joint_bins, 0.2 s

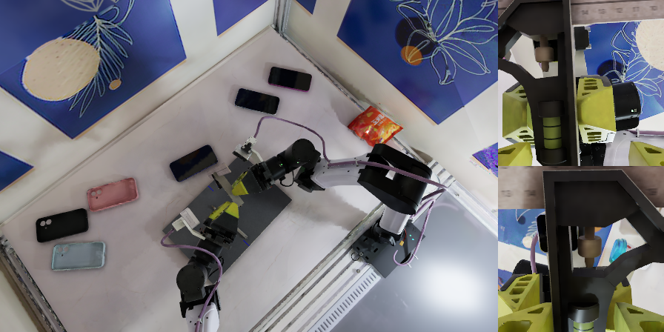R joints 19 108 45 76 -61 84, 349 -31 217, 16 98 11, 31 5 -95, 28. L joints -29 97 37 68 39 -73, 326 1 229, 37 -92 9, -36 -5 93, 50. Camera 195 58 999, 22 -20 -96, -66 -75 0

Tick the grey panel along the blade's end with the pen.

129 128 128 127 128 128 0 131 126 126 129 131 128 188
